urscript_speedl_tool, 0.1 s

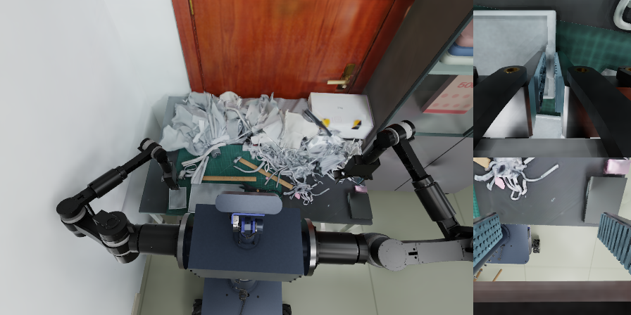R 466 1076 473, -1 100 0, 100 1 -2, 84. L -333 1335 563, 0 100 0, -10 0 100, 8. Camera 1360, -1 87 49, 100 1 0

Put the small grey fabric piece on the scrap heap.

speedl(in_tool([0.000, 0.000, 0.000, 0.00, 0.00, 0.00]), a=5) # right
rq_move(0) # right
speedl(in_tool([-0.005, -0.001, -0.090, 0.00, 0.00, 0.00]), a=5) # left
rq_move(242) # left
